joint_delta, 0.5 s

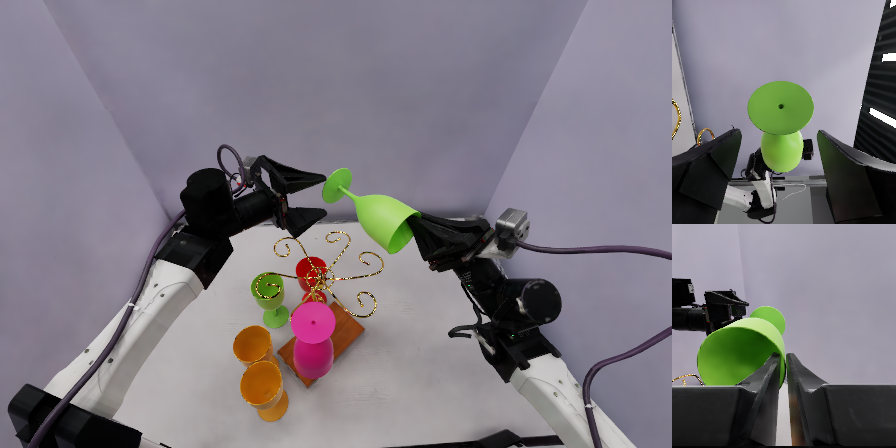R joints 13 58 48 43 -22 15, 306 -147 467, 64 56 52, 66 -75 0, 5. L joints -21 91 93 -2 36 -90, 380 20 461, 54 -84 0, 0 0 100, 78. Camera -51 6 831, 69 -3 -72, -5 -100 0

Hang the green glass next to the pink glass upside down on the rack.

R557500501501497502495 L500500500500500500501
